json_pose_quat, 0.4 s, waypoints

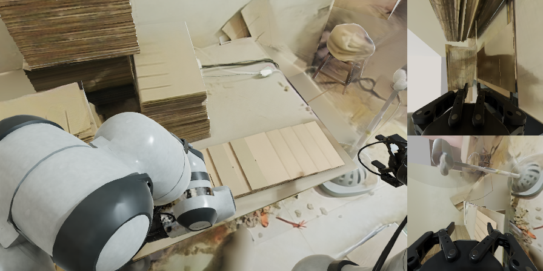R 466 -565 131, 88 25 -40, -39 -10 -92, 89. L 259 229 100, -11 94 -31, 10 -30 -95, 29. Camera -29 -6 929, 59 -5 -80, -8 -100 0
{"right": {"position": [0.466, -0.565, 0.131], "rotation": [0.437, -0.666, 0.508, -0.328], "gripper": 0.089}, "left": {"position": [0.259, 0.229, 0.100], "rotation": [0.587, -0.806, -0.074, 0.017], "gripper": 0.029}}

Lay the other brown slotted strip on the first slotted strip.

{"right": {"rotation": [0.437, -0.667, 0.507, -0.327]}, "left": {"position": [0.263, 0.217, 0.059], "rotation": [0.515, -0.853, -0.087, 0.005], "gripper": 0.030}}
